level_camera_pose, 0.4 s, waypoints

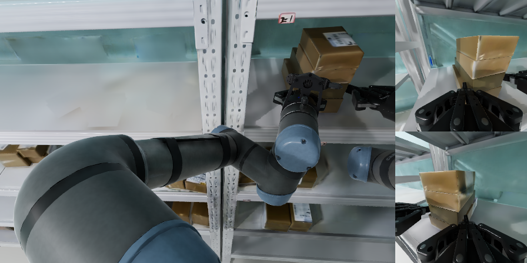R 392 438 550, -38 27 88, 92 1 39, 0. L 257 441 556, 33 28 90, 94 0 -34, 0. Camera 514, -4 73 69, 100 6 0
R598609388462527588592501539000 L564610389533528590594500466000

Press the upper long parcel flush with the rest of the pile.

R594609387464527589593501537000 L565609389533528590594500465000
